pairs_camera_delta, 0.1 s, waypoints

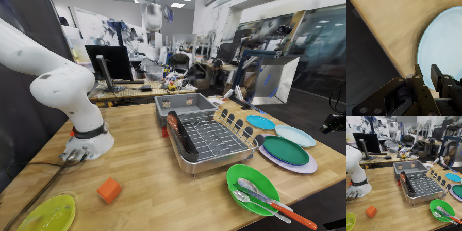R 859 87 621, -43 69 58, -87 -49 -6, 20. Camera 469, 2 -84 -55

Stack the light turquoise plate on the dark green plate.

position x=+2 y=+3 z=+2 rotation rx=-0.6 ry=-0.8 rz=+0.1 grip=-1
